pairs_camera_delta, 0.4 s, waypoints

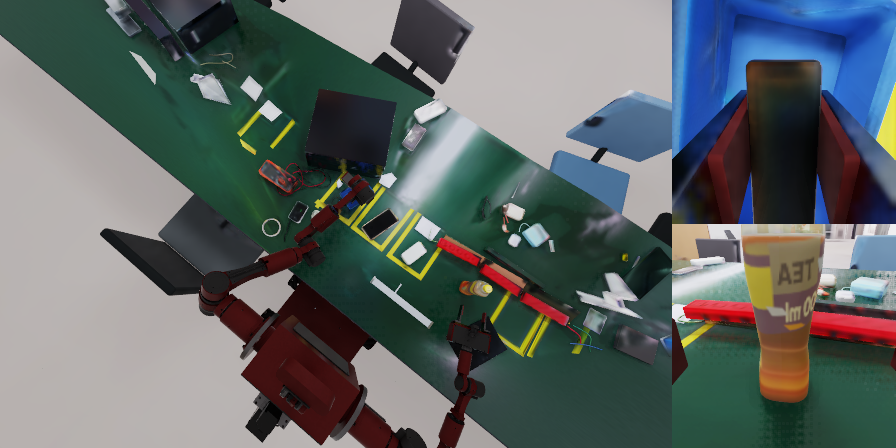R 584 374 1291, 31 -90 31, 95 31 -5, 92. L 113 -154 1460, 14 4 99, 70 70 -13, 24. Camera 1472, 0 -19 -98

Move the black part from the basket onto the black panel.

R: position x=+0 y=+0 z=+0 rotation rx=+0.0 ry=-0.1 rz=+0.0 grip=-1 | L: position x=+1 y=-8 z=-39 rotation rx=-0.3 ry=+0.0 rz=+0.2 grip=-24
